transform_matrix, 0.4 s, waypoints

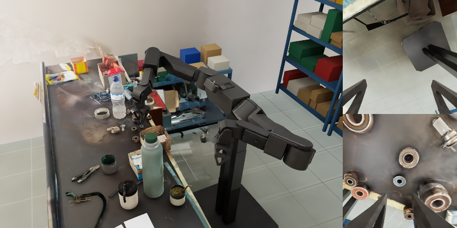R 523 -236 60, 0 1 -100, 42 -91 -1, 37. L 333 295 126, 11 -7 -99, -52 -85 0, 99. Base. Camera 1033 1237 1156, -36 -74 -56, -90 43 0
right matrix: 0.906 0.424 0.005 0.523 0.424 -0.906 0.009 -0.236 0.008 -0.006 -1.000 0.060; gripper: 0.037
left matrix: 0.846 -0.521 0.115 0.333 -0.516 -0.854 -0.071 0.295 0.135 0.001 -0.991 0.126; gripper: 0.099
base: 0.000 0.000 0.000

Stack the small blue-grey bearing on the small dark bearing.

right matrix: 0.902 0.431 -0.019 0.521 0.431 -0.902 -0.005 -0.234 -0.019 -0.004 -1.000 0.015; gripper: 0.038
base: 0.000 0.000 -0.001
